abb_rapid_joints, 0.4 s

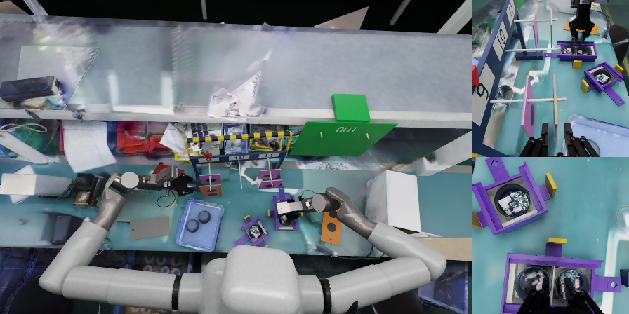R joints 92 75 -115 -122 26 23 47, 298 -179 94, 2 42 -91, 99 11 8, 19. L joints -88 85 102 -103 -58 -1 -62, 366 210 234, 9 -86 -51, -99 -11 0, 20. Camera 77 54 1222, 39 -1 -92, 2 -100 2
T_ROB_R: MoveAbsJ [91.6,74.8,-115.2,-121.7,26.3,22.8,46.8], vmax, fine, tool0;
T_ROB_R: g_MoveTo 19.0;
T_ROB_L: MoveAbsJ [-88.1,85.2,101.7,-103.4,-58.2,-0.5,-61.8], vmax, fine, tool0;
T_ROB_L: g_MoveTo 20.1;

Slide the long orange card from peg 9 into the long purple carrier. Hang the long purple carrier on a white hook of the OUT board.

T_ROB_R: MoveAbsJ [89.2,86.0,-114.2,-129.3,40.8,39.0,26.4], vmax, fine, tool0;
T_ROB_R: g_MoveTo 18.5;
T_ROB_L: g_MoveTo 19.6;
